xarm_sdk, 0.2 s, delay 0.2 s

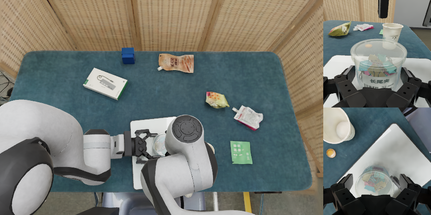R 327 -89 126, -1 0 -100, -79 61 1, 85. L 358 -25 42, 11 -95 -31, -99 -12 2, 82. Camera 218 -25 869, 36 -1 -93, 3 -100 2
right.set_servo_cartesian([327.2, -88.5, 125.8, 179.6, -0.3, -127.9])
right.set_gripper_position(849)
left.set_servo_cartesian([357.9, -25.2, 42.3, 176.5, -72.2, -79.6])
left.set_gripper_position(822)

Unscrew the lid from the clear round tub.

right.set_servo_cartesian([330.2, -85.4, 122.1, 179.9, 0.0, -128.4])
left.set_servo_cartesian([359.4, -24.2, 41.9, 179.5, -74.0, -82.9])
left.set_gripper_position(596)
